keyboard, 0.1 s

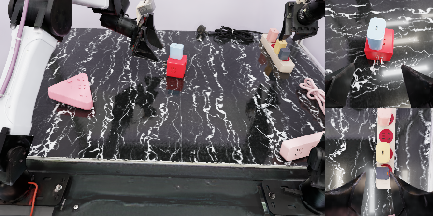R 437 351 713, 0 69 73, 100 0 0, 43. L -11 384 669, 93 34 -15, -16 -2 -99, 87. Camera 464, 1 70 71, 100 -1 0

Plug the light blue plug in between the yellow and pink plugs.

R> a30 r2 s4 q6 L> d4 f6 w2 e1 l1
